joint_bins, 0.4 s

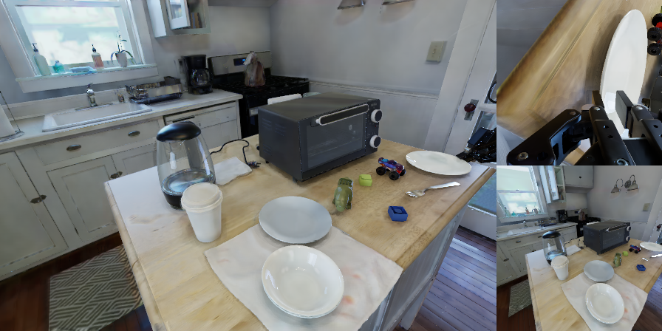R joints -52 57 -21 -79 64 90 -54, 411 -487 25, 54 61 -58, 38 43 82, 20. Camera 289 477 404, 71 -53 -46, -63 -78 -6

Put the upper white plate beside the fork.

127 128 128 129 128 128 128 58
